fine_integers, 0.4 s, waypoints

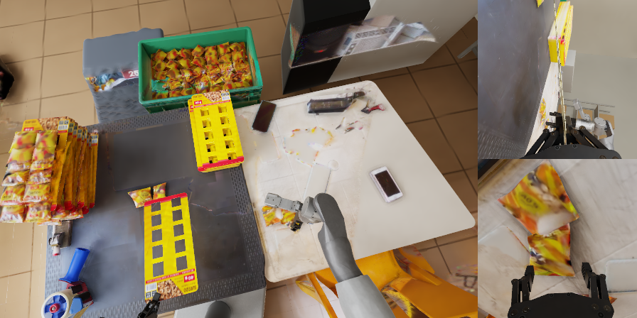R 510 -254 34, 0 1 -100, 98 -21 0, 67. L 207 171 130, 95 -22 -20, 22 8 97, 2. Camera 431 -52 907, 30 5 -95, 14 -99 -1
50950,-25374,3365,-24370,-19746,-29,6735,20711,17141,13023,13819,12451,8644,206

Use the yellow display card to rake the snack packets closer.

50955,-25357,3368,-24366,-19727,-16,6848,13846,10679,5564,13425,11561,9647,0
